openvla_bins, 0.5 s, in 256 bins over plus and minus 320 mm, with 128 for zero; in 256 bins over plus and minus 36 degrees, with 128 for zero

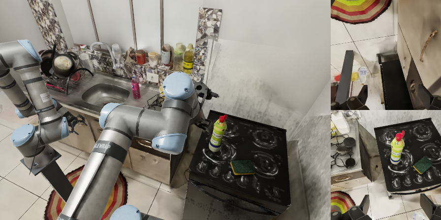R 113 59 735, 27 38 88, 82 38 -42, 87. L -609 150 1401, 66 70 28, 46 -67 57, 88. Camera 1628, 0 -75 -66

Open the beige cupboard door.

128 128 128 128 128 128 254 131 129 131 135 129 124 137
